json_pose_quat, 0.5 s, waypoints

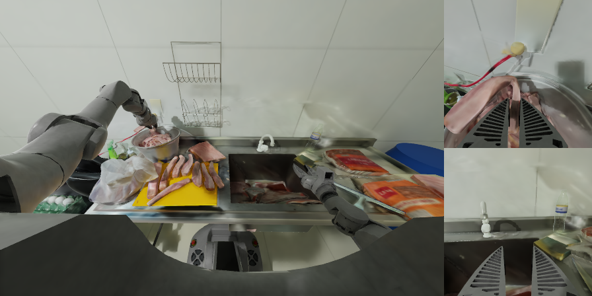R 307 -433 107, 97 -8 -21, -9 -100 0, 54. L 561 500 231, 67 23 -71, 33 -94 0, 19. Base. Camera -227 26 608, 82 0 -57, 0 -100 1
{"right": {"position": [0.307, -0.433, 0.107], "rotation": [0.028, 0.776, -0.033, 0.629], "gripper": 0.054}, "left": {"position": [0.561, 0.500, 0.231], "rotation": [0.063, -0.910, -0.157, -0.378], "gripper": 0.019}, "base": [0.000, 0.000, 0.000]}

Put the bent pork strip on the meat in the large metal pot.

{"right": {"rotation": [0.027, 0.776, -0.034, 0.629], "gripper": 0.055}, "left": {"position": [0.561, 0.501, 0.218], "gripper": 0.000}}
